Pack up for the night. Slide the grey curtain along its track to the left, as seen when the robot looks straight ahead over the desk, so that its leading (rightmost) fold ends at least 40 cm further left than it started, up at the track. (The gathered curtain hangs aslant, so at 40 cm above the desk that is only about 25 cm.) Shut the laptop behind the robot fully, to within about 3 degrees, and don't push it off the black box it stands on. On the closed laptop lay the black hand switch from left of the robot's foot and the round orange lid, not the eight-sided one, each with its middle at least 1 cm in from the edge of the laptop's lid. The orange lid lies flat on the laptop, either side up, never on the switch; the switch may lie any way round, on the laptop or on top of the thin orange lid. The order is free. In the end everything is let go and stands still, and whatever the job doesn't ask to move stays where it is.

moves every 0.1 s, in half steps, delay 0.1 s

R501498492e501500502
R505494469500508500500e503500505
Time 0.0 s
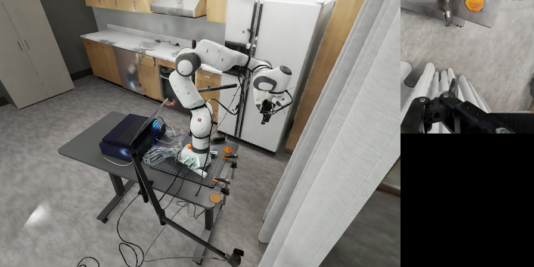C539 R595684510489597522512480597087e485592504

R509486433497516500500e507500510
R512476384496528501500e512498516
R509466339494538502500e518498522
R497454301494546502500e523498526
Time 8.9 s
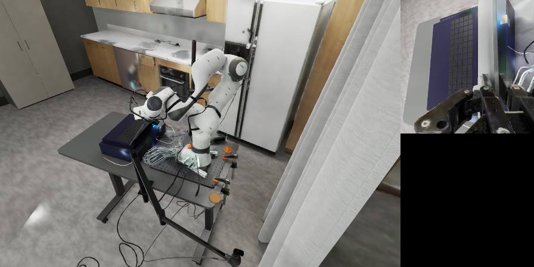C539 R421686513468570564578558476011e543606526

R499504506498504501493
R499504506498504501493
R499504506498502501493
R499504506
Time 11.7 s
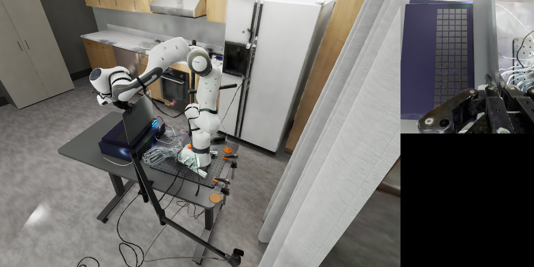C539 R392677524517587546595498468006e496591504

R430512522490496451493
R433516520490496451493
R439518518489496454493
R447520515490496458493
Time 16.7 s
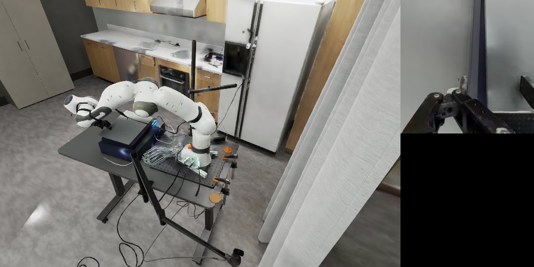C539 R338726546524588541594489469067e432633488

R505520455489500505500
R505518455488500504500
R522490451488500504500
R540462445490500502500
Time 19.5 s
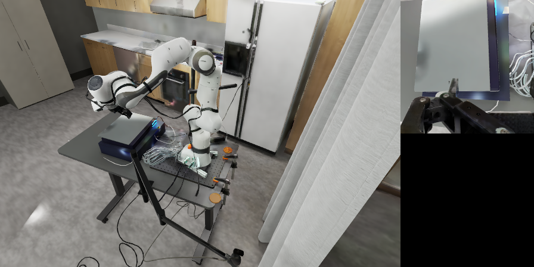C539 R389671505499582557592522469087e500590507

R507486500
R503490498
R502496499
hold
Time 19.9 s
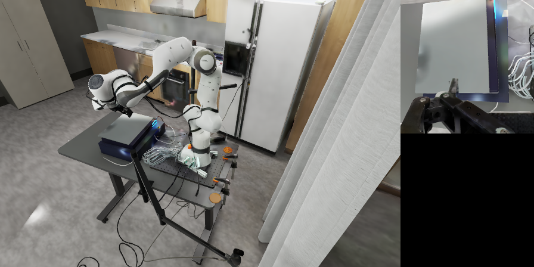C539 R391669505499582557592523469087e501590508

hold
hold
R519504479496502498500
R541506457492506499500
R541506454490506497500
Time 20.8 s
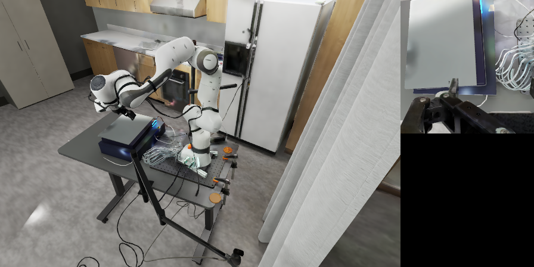C539 R398669497501584554591521465087e503591509

R562510442482510498500
R567510438482510498500
R574512431480512497500
R562510442483510497500
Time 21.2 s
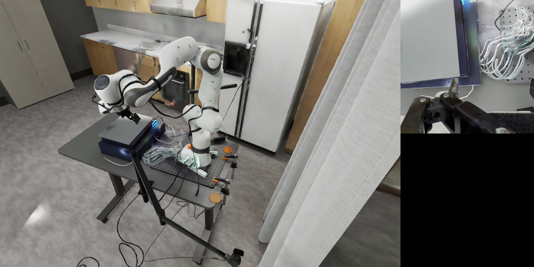C539 R407670488504587549589518459087e506591512

R562510439483510497500
R566510437482510498500
R573510429480512497500
R560508443483510497500
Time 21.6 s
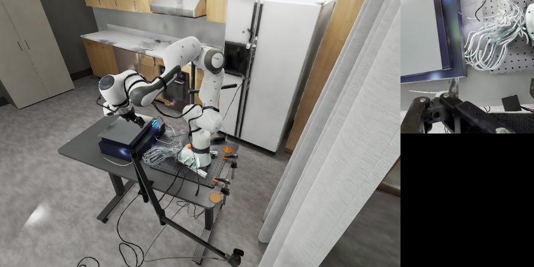C539 R415671480507590543588515454087e509592514

R562508442483510497500
R567512438483508497500
R577514432482510495500
R563510443485508496500
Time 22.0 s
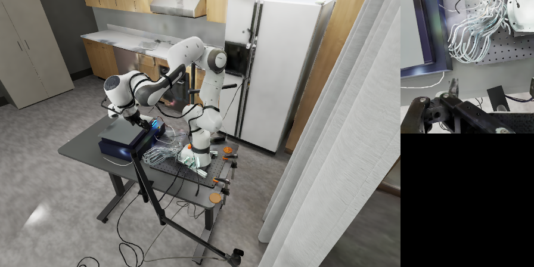C539 R424672471509592537586512450087e512593517

R564512445485506496500
R569514444485504496500
R577518436485504496500
R562516446486504498500
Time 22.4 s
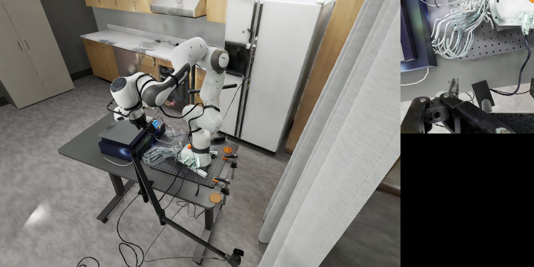C539 R433674464511594533585509447087e514593519

R565518447486502498500
R567522446486500498500
R574526438483500497500
R560524446484500499500
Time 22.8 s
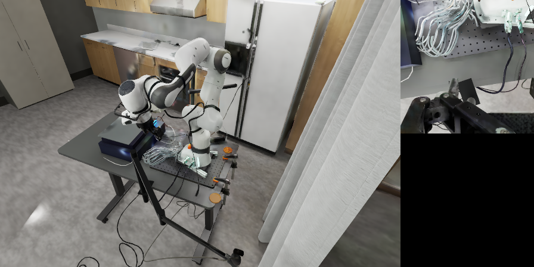C539 R443676457512595530585506447087e516595522

R564526448487498499500
R566528448487496499500
R577532443486494498500
R561526452487496499500
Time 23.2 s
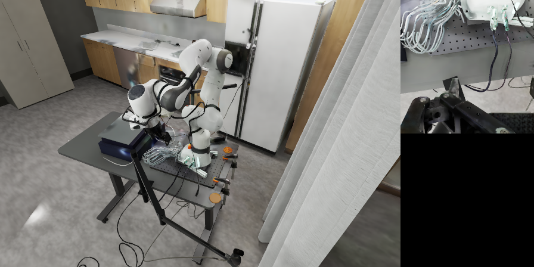C539 R452679451512595528586505449087e518596524

R565528454489494498500
R568532454489492498500
R579536449490490497500
R565530457490492497500
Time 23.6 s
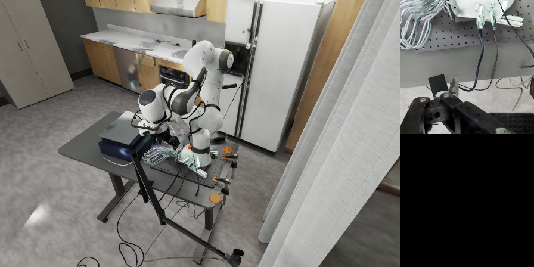C539 R462683446511596527588504453087e519597526

R566532458490490497500
R569536459490488497500
R579540456492484496500
R566534461493488497500
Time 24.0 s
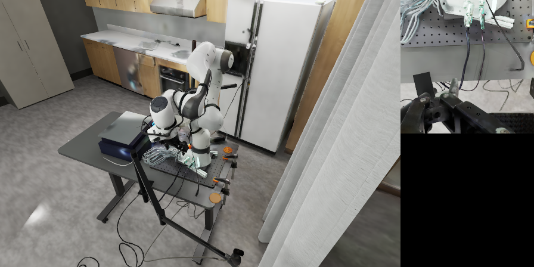C539 R472688442509596527591503459087e519597527

R568534462493488497500
R572536459493486497500
R581540455494484495500
R566534461495488496500
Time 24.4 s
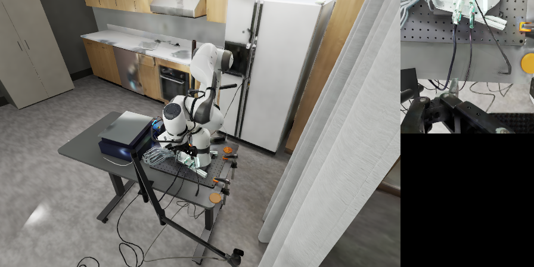C539 R482693438506596528594503467087e518597528

R568536462497488495500
R571540458497488495500
R581546452495486493500
R566538458497488495500
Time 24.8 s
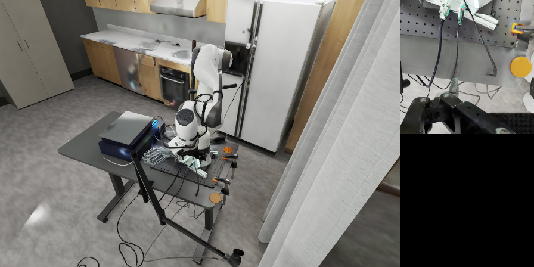C539 R492697435504596528597503475087e517596527

R569542459498488494500
R573544458498486494500
R583550454498486494500
R568544462498490494500
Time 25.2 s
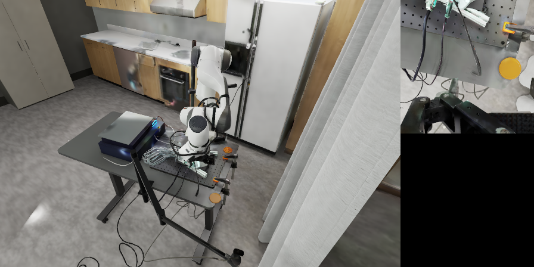C539 R501702431501596528599503483087e515595523

R565552464498490494500
R563562465497490492500
R571572465497488492500
R558560471500492493500
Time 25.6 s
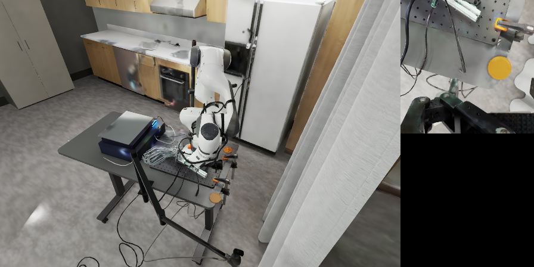C539 R510709428499596528600503491087e514593518

R554570476498494494500
R548578478498496494500
R548586481495496493500
R544596489497496495500
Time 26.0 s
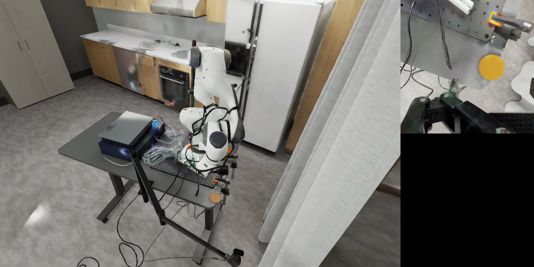C539 R517719426498596528600503497087e513591510

R537602494497498495500
R529602496497500495500
R523604501495502493500
R518598502495504493500
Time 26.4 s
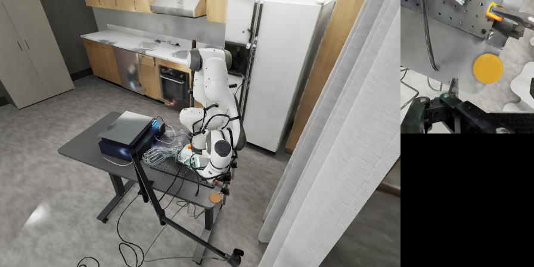C539 R520734427496597526600504500087e513590498

R514590502495504496500
R513574501495506496500
R510562498496504498500
R508552494
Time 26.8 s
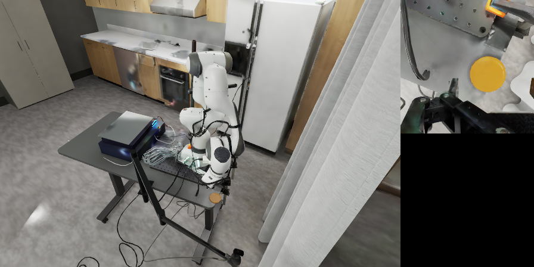C539 R521744429497597524600503500087e512591489

R505544494
R504540492
R503534493
R501532492
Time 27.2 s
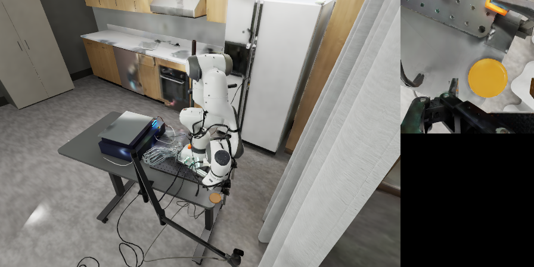C539 R522749430497597524600503500087e511591483

R501530492496504498500
R500530493496504498500
R500526493
R499520491
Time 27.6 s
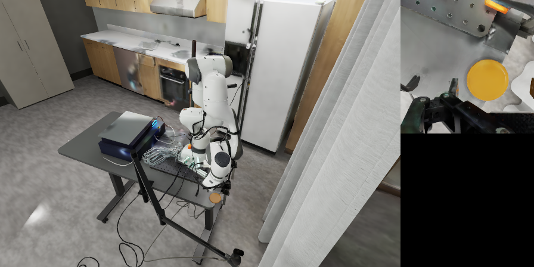C539 R522752430497597524600503500087e511592479

R498514490
R498510490
R496508488
R496508488
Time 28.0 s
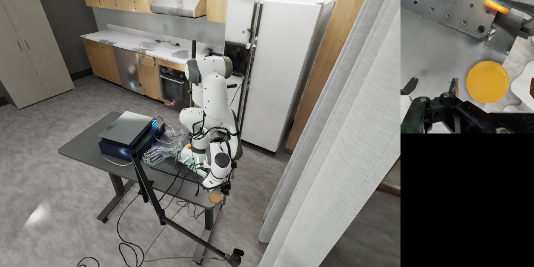C539 R523753430497597524600503500087e511592477

R496508491
R498506494
R499504496
hold
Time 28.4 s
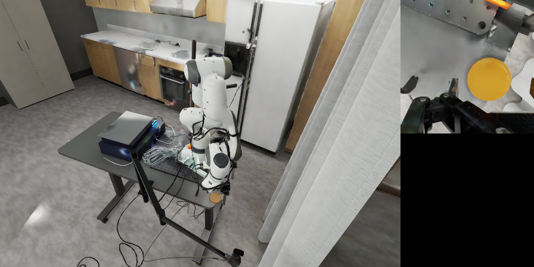C539 R522754429498597523600502498087e510593476

hold
R502498496
R502498496
hold
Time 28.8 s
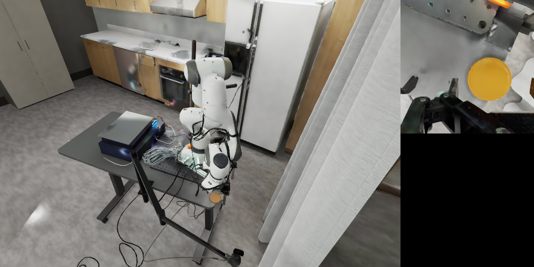C539 R522754429498597522600502498087e510593476

hold
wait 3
R500518503493500500500
R498532504488500501500
R497536507488500501500
